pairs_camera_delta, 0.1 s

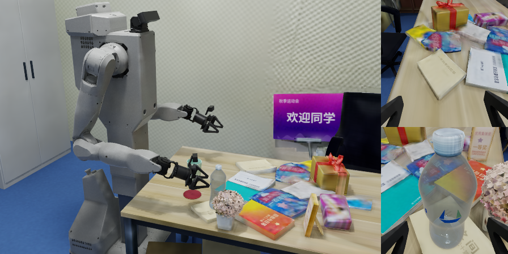R 71 242 1663, 94 32 13, 1 34 -94, 89. L 162 9 2097, 87 45 -19, -35 32 -88, 89. Camera 948, 0 -94 -34

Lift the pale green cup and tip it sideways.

R: position x=-36 y=-6 z=+12 rotation rx=-0.4 ry=-2.8 rz=-0.3 grip=+1 | L: position x=-1 y=+2 z=-1
